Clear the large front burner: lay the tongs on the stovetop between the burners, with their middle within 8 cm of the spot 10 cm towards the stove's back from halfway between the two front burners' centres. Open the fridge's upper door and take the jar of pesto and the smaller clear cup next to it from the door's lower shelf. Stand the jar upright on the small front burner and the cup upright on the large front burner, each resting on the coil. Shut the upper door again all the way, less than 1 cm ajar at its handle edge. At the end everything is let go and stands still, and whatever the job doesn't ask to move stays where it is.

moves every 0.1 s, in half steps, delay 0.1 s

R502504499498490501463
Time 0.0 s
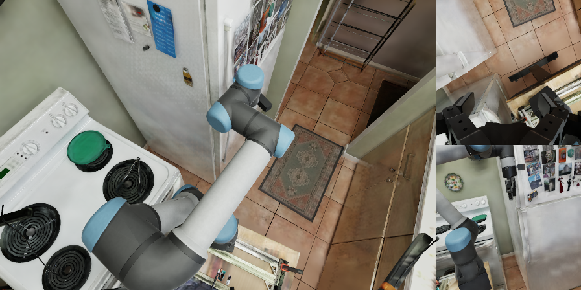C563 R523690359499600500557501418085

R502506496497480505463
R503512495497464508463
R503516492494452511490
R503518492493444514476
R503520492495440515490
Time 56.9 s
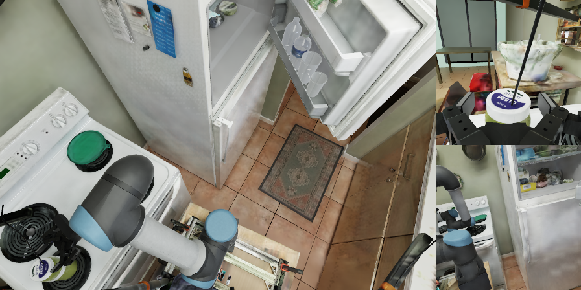C563 R352720247437513423423500563085

R508458509
R507468505
R505480503
R504486502
R504492502
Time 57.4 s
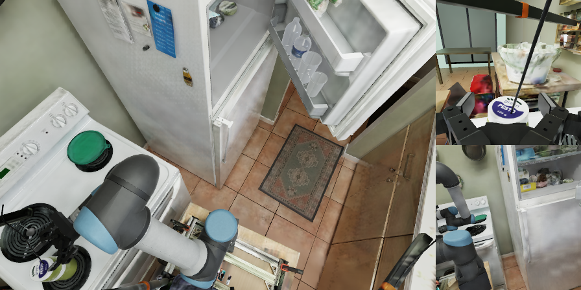C563 R353715248437513423423500563085

R501494502
R501494502
R501496502
hold
hold
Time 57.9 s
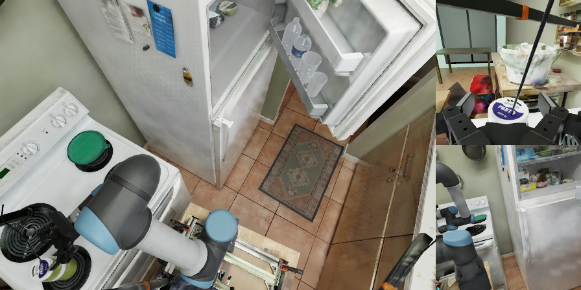C563 R353714248437512423423500564085

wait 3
R497502503
R489504512503504500500
R478508530508510501500
R464514553517516501500
R451522578524522500500
R441528602534528499500
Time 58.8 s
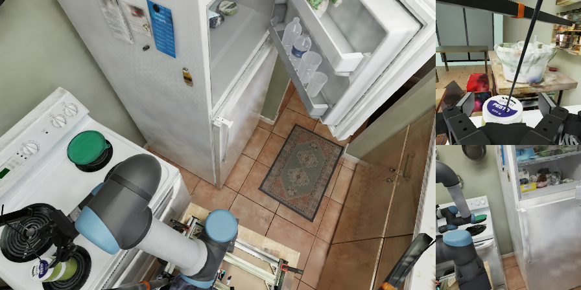C563 R352715251434515426425498566085

R437538625543530497500
R438548645553532494500
R448558662560532490500
R462566677568530483500
R481574690574524478500
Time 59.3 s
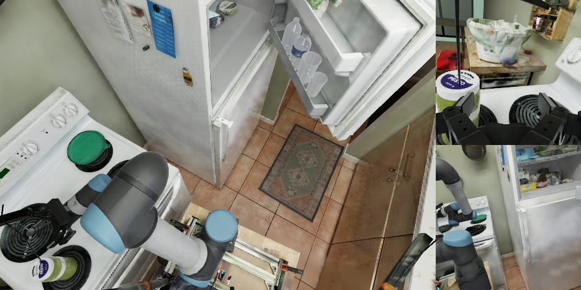C563 R343721270425531442436483575085

R504582696578518471500
R529586700580510464500
R558588697582502457500
R585584691581494450500
R611580682577484443500
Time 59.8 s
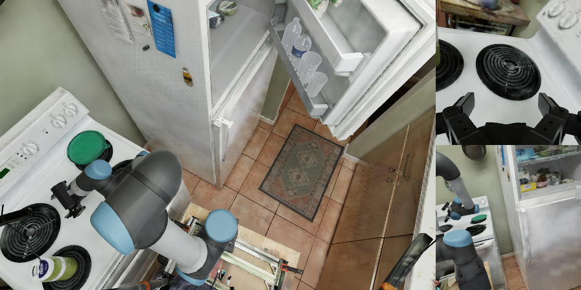C563 R344734299428561468438463570085

R635570669572476439500
R654560655565468435500
R667548638557462434500
R676536622548458434500
R677522605541456435500
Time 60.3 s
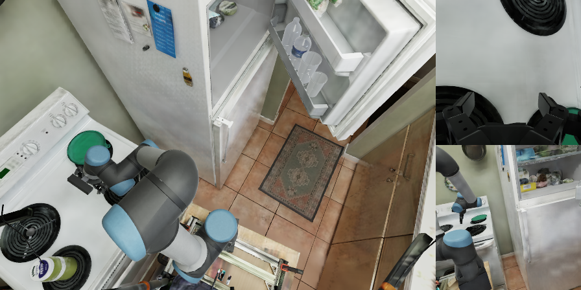C563 R364745323454588489419464547085

R673512588532454437500
R662502573525456441500
R648494559518458447500
R626488546513464454500
R601486536508470464500
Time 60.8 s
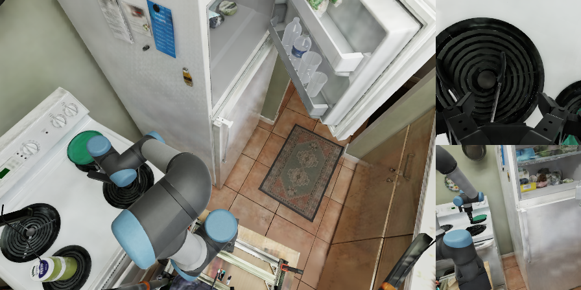C563 R389748336486599498403487522085

R573488526506478473500
R547490517504486483500
R526492512502492490500
R512494508
R502496506
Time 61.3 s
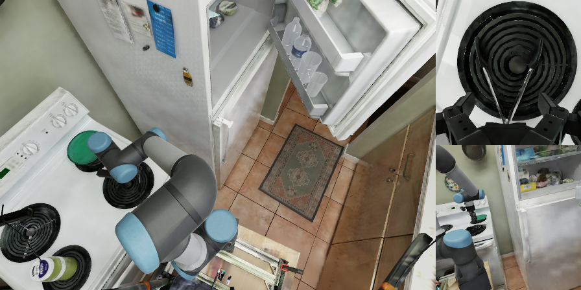C563 R400747339500600499401500511085

R500496506
R498496504
R498496504
hold
hold
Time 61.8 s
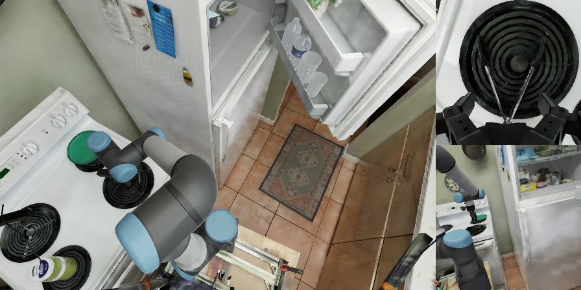C563 R401746340501600500401501510085

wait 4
R500514500
R498526501
R497536503
R497542503
R497544503
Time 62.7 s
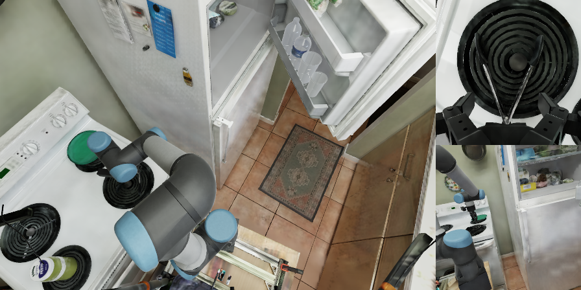C563 R400748341500600500401500510085

R498538501
R500538500
R502536499
R502536499
R503534497
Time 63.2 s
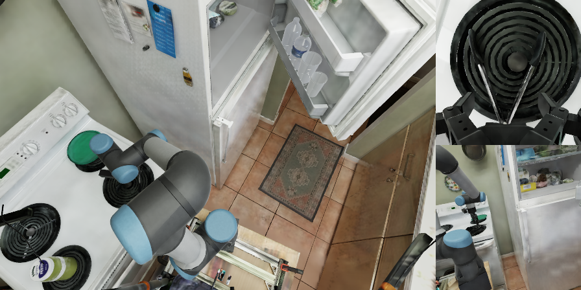C563 R399753341500600500401500510085

R503532497
R503530497
R503528497
R503526497
R503524497
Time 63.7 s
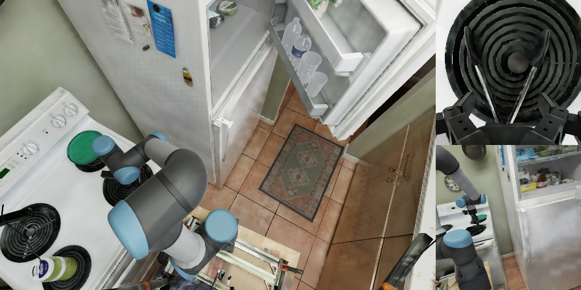C563 R399756342500600501401500510085

R503522497
R503520497
R502520496
R503518495
R503518495
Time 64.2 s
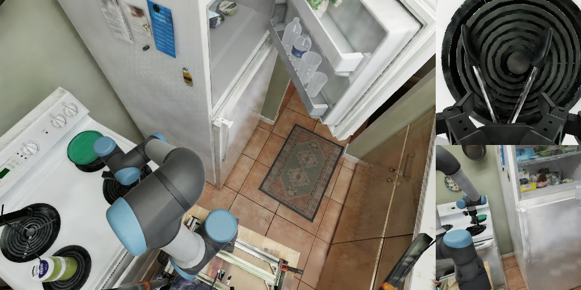C563 R399758342500600501401500510085

R503518495
R503516495
R503516495
R503516495
R503516495
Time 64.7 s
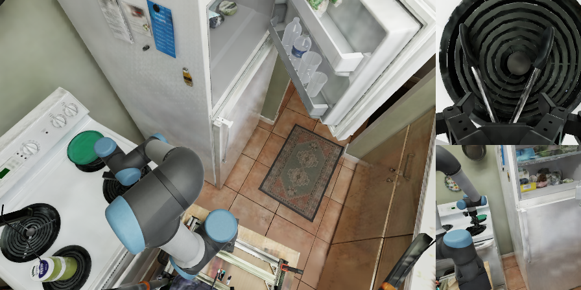C563 R399760342500600501401500510085

R502516496
R502516496
R502516496
R503516495
R503514495
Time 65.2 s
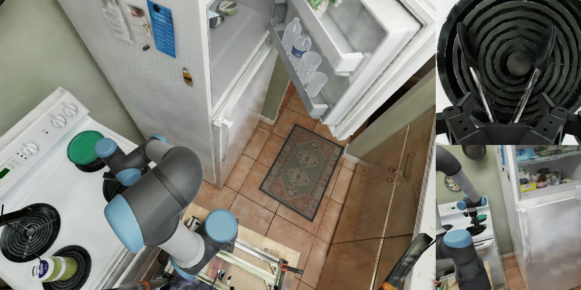C563 R399761342500600501401500510085

R503512495
R503510495
R503510495
R503508495
R502506496
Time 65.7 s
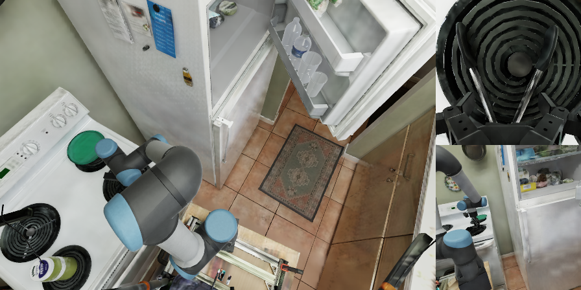C563 R399762342500600500401500510085

R502504499
hold
hold
hold
hold
R498498501501500502460
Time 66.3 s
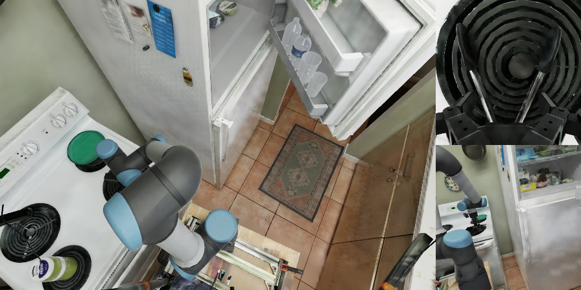C563 R400763341501600500401501510085

R498498501501500502460
R500496500501500502460
hold
R500496500500500500460
R500496500500500500460
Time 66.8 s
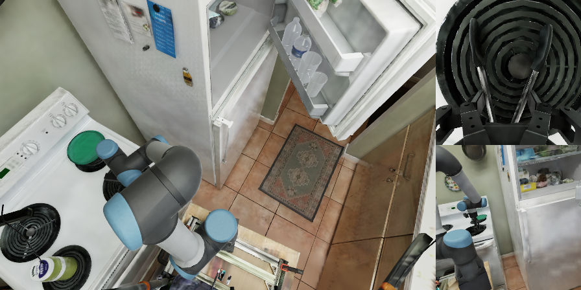C563 R400763341500600500401500510058

R500496500500500500460
R500496500500500500460
R498496501500500500466
R498498501500500500479
R502494499500500500482
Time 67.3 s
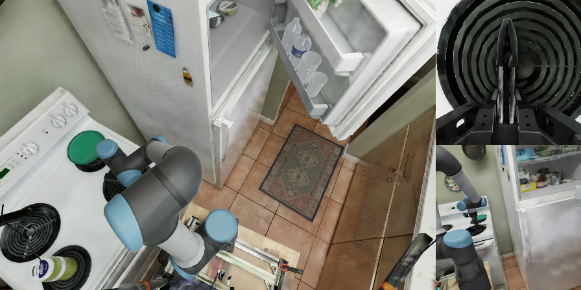C563 R400762341500600500401500510018

R500496500500500500482
R500486500500500500482
R500478500
R500468500
R498460501
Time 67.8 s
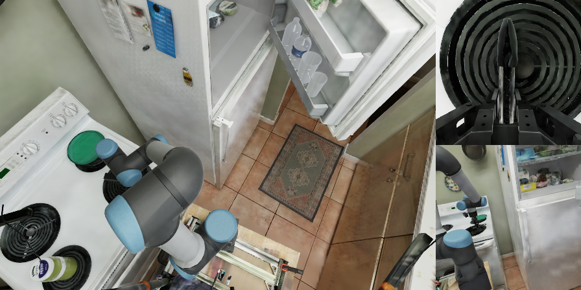C563 R400761341500600500401500510018

R500454503
R498450504
R498460504
R497472503
R497482503
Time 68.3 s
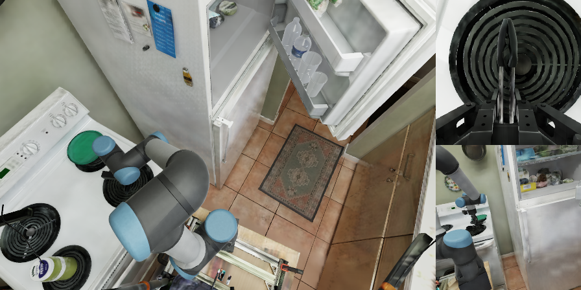C563 R400755341500600500401500510018

R497490503
R497494503
R497496503
R497496503
hold
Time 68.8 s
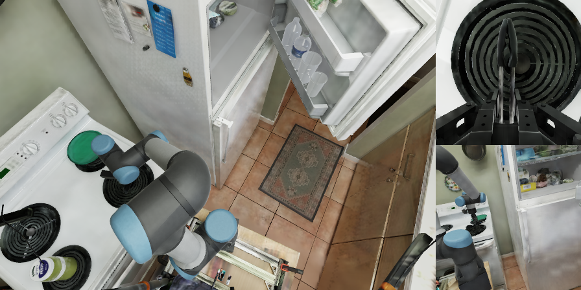C563 R400753341500600500401500510018

hold
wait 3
R478502493
R414506469500494500490
R332514430500488500490
R253528373499480498490
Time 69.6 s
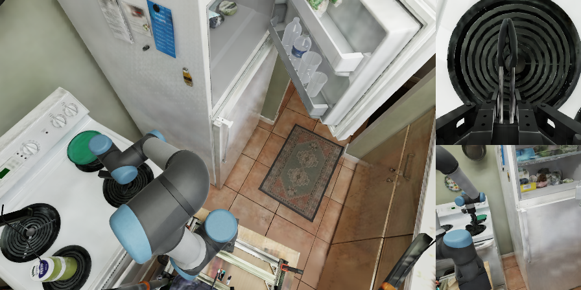C563 R396753340500600501400500510018

R286526384499482498490
R262538341499480498490
R330534373499486498490
R327540348499486498490
R357538362499488498490
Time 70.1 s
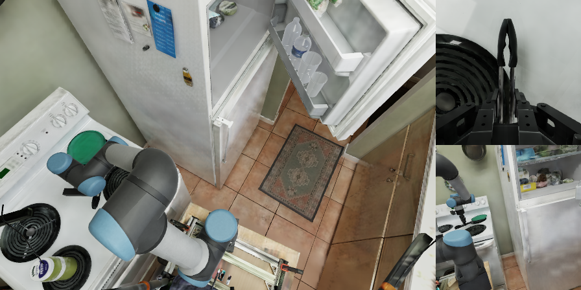C563 R364756322500600500400500500018

R396532394500490500490
R434524428500494500490
R466518458
R484514479
R494510490
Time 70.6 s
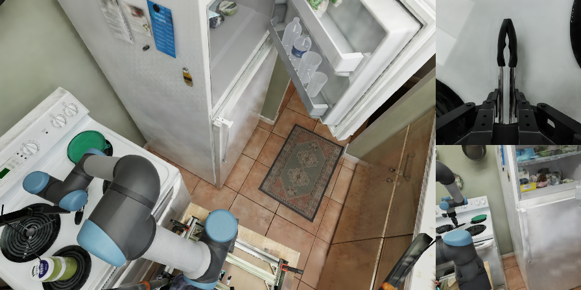C563 R349759308499600500400499496018

R497510497
R499508498
R500506500
hold
hold
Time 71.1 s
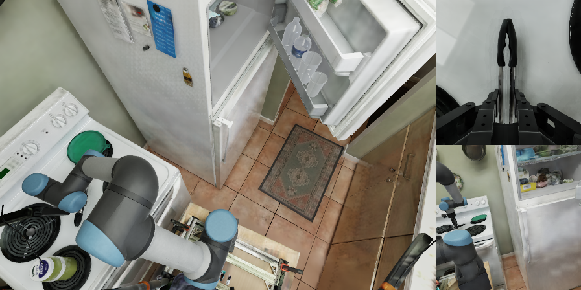C563 R348760307500600500400500496018

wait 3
R501502502
R501508502
R501512502
R501514502
R503516500
R503516500
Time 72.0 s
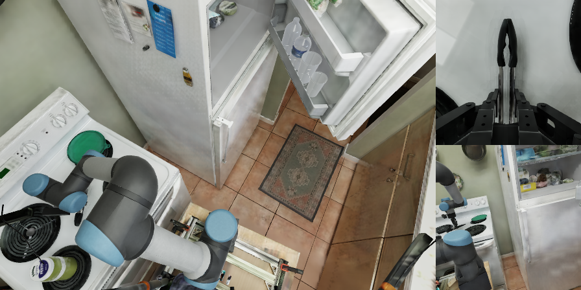C563 R348761307499600500400499496018

R504516499
R504516499
R504516499
R504514499
R504514499
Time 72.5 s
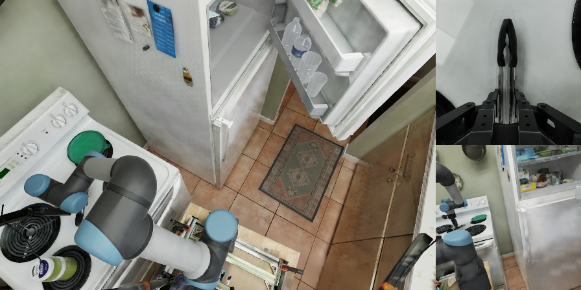C563 R348763307499600500400499496018

R504514499
R504514499
R504512499
R504512499
R504512499
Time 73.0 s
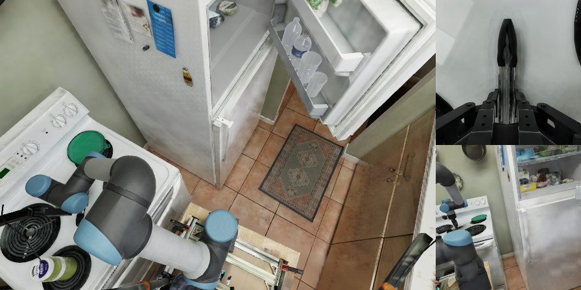C563 R348764307499600500400499496018

R504512499
R504514499
R504512499
R506510500
R506508500
